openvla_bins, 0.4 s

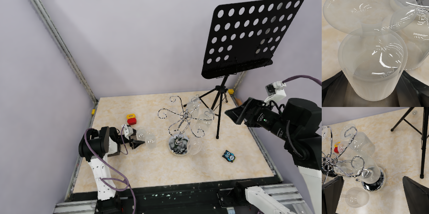R 304 21 550, -33 -47 82, 90 10 43, 86. L -126 200 905, 95 -21 25, 32 71 -62, 67. Camera 845, -2 -64 -77

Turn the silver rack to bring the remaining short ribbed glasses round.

128 128 128 128 128 128 253 129 127 127 133 130 131 229
